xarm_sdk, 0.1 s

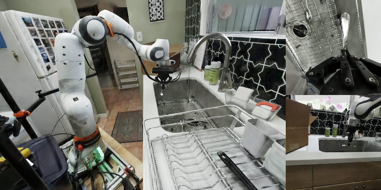R 597 -67 289, 0 4 -100, -45 89 4, 6. Camera -122 -626 682, 60 67 -44, 70 -70 -13
arm.set_servo_cartesian([597.0, -66.6, 288.7, 177.9, 0.9, -153.3])
arm.set_gripper_position(54)

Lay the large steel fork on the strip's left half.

arm.set_servo_cartesian([553.7, -41.8, 306.4, 178.9, -0.7, -145.9])
arm.set_gripper_position(3)
